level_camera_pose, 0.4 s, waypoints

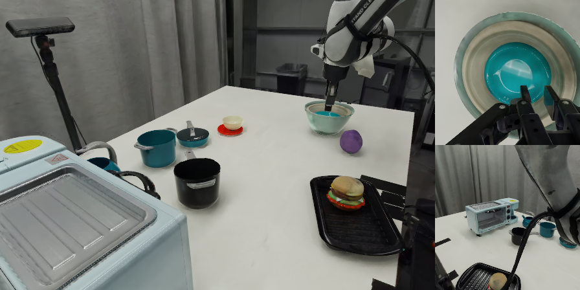R 370 338 936, 8 96 26, -31 28 -91, 22. Camera 445, -1 45 89, 100 3 0
R593584484508596526469528409022

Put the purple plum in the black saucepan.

R600580462505598519475520405063
